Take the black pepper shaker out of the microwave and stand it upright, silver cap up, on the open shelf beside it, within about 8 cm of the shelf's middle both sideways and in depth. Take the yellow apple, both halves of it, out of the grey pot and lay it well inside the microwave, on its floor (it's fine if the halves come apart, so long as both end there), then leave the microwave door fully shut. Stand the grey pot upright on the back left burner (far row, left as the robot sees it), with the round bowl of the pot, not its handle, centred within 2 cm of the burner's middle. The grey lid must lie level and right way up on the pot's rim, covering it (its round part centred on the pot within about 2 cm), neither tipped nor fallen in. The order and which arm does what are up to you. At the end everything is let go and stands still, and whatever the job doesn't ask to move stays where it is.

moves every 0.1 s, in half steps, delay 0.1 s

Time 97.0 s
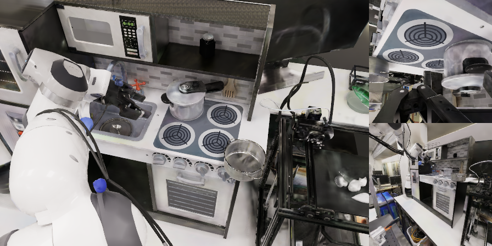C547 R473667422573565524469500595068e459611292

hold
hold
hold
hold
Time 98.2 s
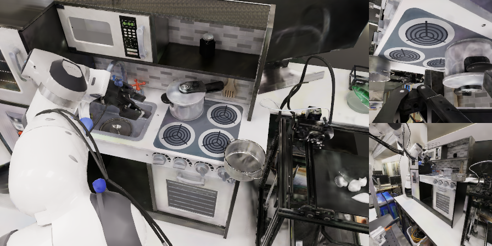C547 R473666422573564523470500595068e459611292

hold
hold
hold
hold
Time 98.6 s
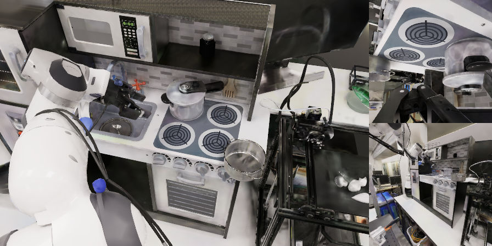C547 R473666422573564523470500595068e459611292

hold
hold
hold
hold
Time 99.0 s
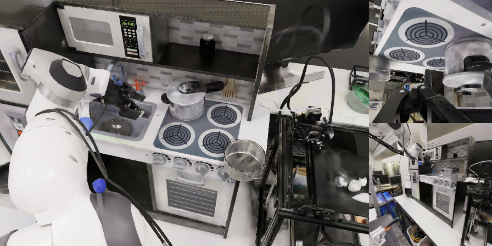C547 R473666422573564523470500595068e459611292

done
